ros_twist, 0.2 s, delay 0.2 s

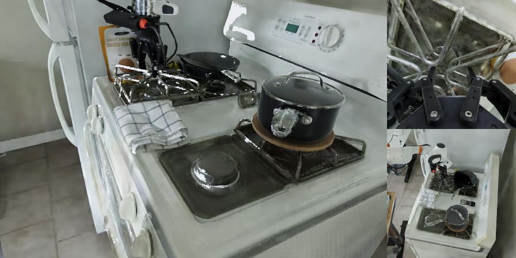R 608 318 67, -2 -1 -100, -20 98 -1, 53. Camera 223 -380 349, 54 66 -52, 79 -62 4

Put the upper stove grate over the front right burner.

twist: {linear: {x: -0.001, y: -0.001, z: -0.005}, angular: {x: 0.04, y: -0.09, z: 0.00}}
gripper: {position: 0.001}
